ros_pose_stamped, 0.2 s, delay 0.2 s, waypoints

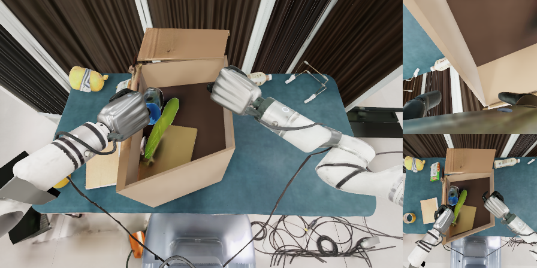R 543 -81 419, 60 -3 -80, 28 95 17, 70, tips -20 77 139, -29 136 148, -30 75 86, -44 80 72, -61 76 63. L 464 193 419, 44 38 -82, 55 -83 -9, 59, tips 9 83 137, 24 131 154, 27 75 91, 37 80 75, 56 79 69. Camera 201 -3 854, 42 0 -91, 0 -100 0
right_pose: {position: {x: 0.5428, y: -0.0808, z: 0.4189}, orientation: {x: 0.161, y: 0.935, z: 0.038, w: 0.313}}
right_gripper: {position: 0.0695}
right_thumb: {thumb_x: -0.0202, thumb_y: 0.0773, thumb_z: 0.1394}
right_index: {index_x: -0.0291, index_y: 0.1362, index_z: 0.1478}
right_middle: {middle_x: -0.0297, middle_y: 0.0751, middle_z: 0.0864}
right_ring: {ring_x: -0.0439, ring_y: 0.0805, ring_z: 0.0718}
right_little: {little_x: -0.0607, little_y: 0.0763, little_z: 0.0629}
left_pose: {position: {x: 0.4639, y: 0.1926, z: 0.4190}, orientation: {x: -0.916, y: -0.263, z: -0.276, w: 0.127}}
left_gripper: {position: 0.0587}
left_thumb: {thumb_x: 0.0086, thumb_y: 0.0826, thumb_z: 0.1369}
left_index: {index_x: 0.0237, index_y: 0.1309, index_z: 0.1536}
left_middle: {middle_x: 0.0268, middle_y: 0.0747, middle_z: 0.0911}
left_ring: {ring_x: 0.0369, ring_y: 0.0797, ring_z: 0.0754}
left_little: {little_x: 0.0564, little_y: 0.0792, little_z: 0.0687}

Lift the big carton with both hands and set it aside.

right_pose: {position: {x: 0.5429, y: -0.0806, z: 0.4138}, orientation: {x: 0.161, y: 0.935, z: 0.037, w: 0.314}}
right_gripper: {position: 0.0611}
right_thumb: {thumb_x: -0.0200, thumb_y: 0.0786, thumb_z: 0.1385}
right_index: {index_x: -0.0292, index_y: 0.1346, index_z: 0.1477}
left_pose: {position: {x: 0.4645, y: 0.1903, z: 0.4134}, orientation: {x: -0.916, y: -0.261, z: -0.276, w: 0.127}}
left_gripper: {position: 0.0584}
left_thumb: {thumb_x: 0.0084, thumb_y: 0.0836, thumb_z: 0.1359}
left_index: {index_x: 0.0238, index_y: 0.1302, index_z: 0.1536}
